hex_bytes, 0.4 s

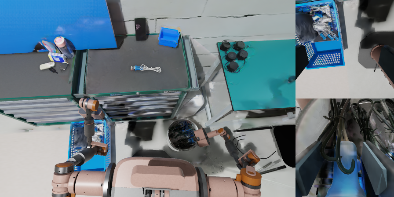R 374 1515 205, -69 70 -18, -26 0 97, 42. L -368 1163 316, 0 100 -6, 100 -1 -4, 78. Camera 1863, 0 93 38, 100 0 0

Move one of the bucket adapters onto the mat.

8018057FC80080080076D800800800800800800007
